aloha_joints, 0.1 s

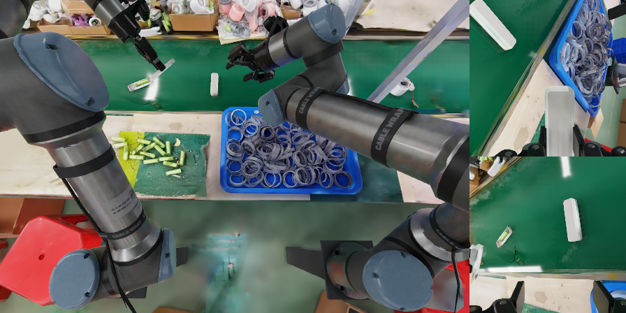R joints -56 -107 -109 -16 112 54, 573 -1 201, 25 62 -74, -11 -74 -66, 70. L joints -75 -130 -60 -124 63 74, 609 249 183, -48 -61 -63, -52 -38 76, 27. Camera 76 -1 755, 36 1 -93, 0 -100 -1
[-1.310, -2.263, -1.054, -2.171, 1.097, 1.299, 0.31, -0.976, -1.871, -1.910, -0.283, 1.957, 0.935, 0.80]

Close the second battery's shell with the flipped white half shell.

[-1.275, -2.119, -1.334, -1.627, 1.362, 1.305, 0.00, -0.922, -1.999, -1.511, -0.935, 1.663, 0.689, 0.80]
